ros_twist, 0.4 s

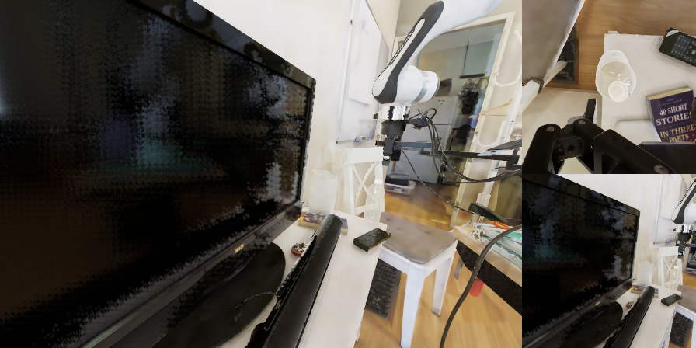R 512 220 266, 0 -1 -100, -93 36 0, 88. Camera -347 527 403, 94 22 -24, 24 -97 3

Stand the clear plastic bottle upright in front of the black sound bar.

twist: {linear: {x: 0.033, y: 0.009, z: -0.082}, angular: {x: 0.01, y: 0.01, z: 0.00}}
gripper: {position: 0.055}
